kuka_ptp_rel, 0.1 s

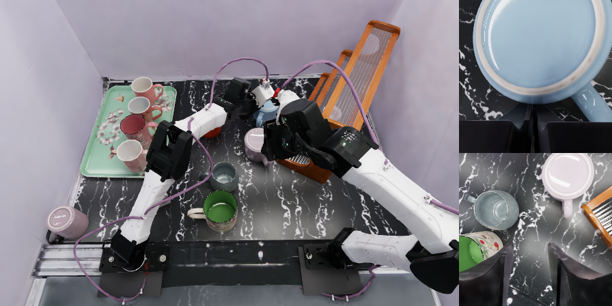R joints 42 69 72 -46 7 20, 248 -94 249, 63 38 -68, 38 -91 -15, 39. L joints -33 145 120 -13 11 30, 536 -71 49, 54 -59 -59, -83 -48 -28, 0. Camera -126 17 852, 51 0 -86, -1 -100 -1

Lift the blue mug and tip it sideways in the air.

R: GRIP(39.9)
L: PTP_REL {A1 -0.03, A2 1.08, A3 1.97, A4 -0.91, A5 -0.03, A6 -0.02}
